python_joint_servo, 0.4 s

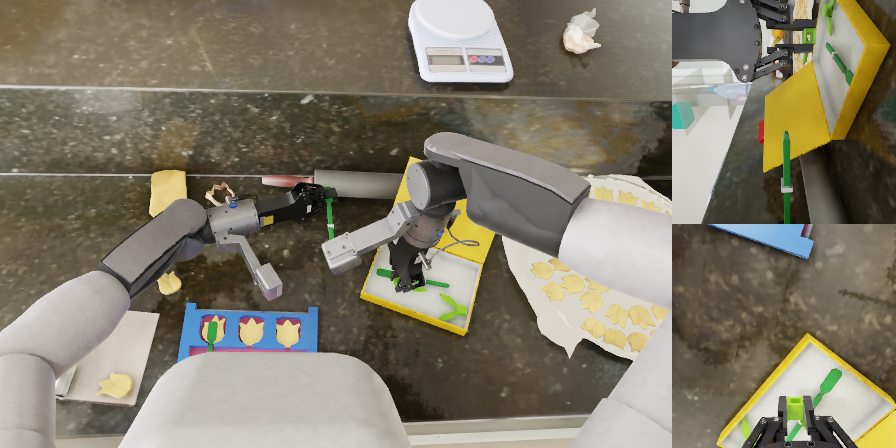R joints 118 42 -128 -98 32 29 67, 414 -188 65, -1 1 -100, 97 24 0, 14. L joints -59 18 80 -47 39 -40 25, 572 -87 86, 31 -95 0, -1 0 -100, 2. Camera -7 11 846, 56 -11 -82, -6 -99 9
right.servo_j([2.054, 0.738, -2.226, -1.712, 0.563, 0.511, 1.163])
right.gripper.move(0.014)
left.servo_j([-1.032, 0.320, 1.389, -0.827, 0.681, -0.698, 0.432])
left.gripper.move(0.002)

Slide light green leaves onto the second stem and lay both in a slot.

right.servo_j([2.067, 0.684, -2.220, -1.705, 0.482, 0.266, 1.217])
right.gripper.move(0.000)
left.gripper.move(0.000)
